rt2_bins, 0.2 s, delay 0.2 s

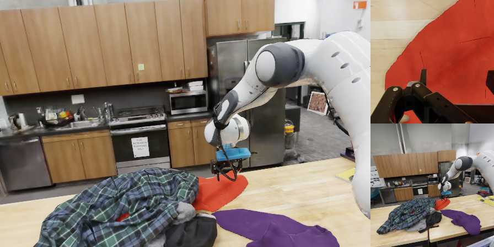R 662 47 55, 0 -1 -100, 18 98 0, 79. Camera -207 437 594, 94 -23 -26, -27 -96 -9

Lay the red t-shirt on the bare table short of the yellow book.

0 128 128 125 127 128 129 142
